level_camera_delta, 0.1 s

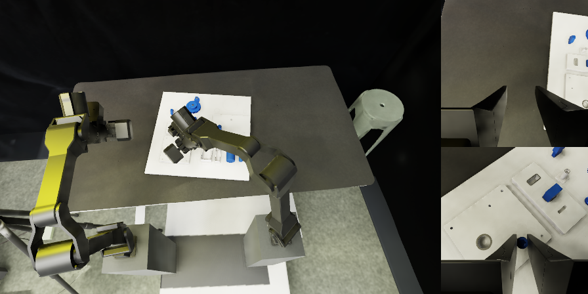R -138 816 451, -39 84 38, 69 0 72, 9. L -359 683 419, -5 82 57, 100 0 8, 32. Camera 865, 0 88 47, 100 0 0

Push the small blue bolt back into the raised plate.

R510490507499503500491 L500500500500500500499
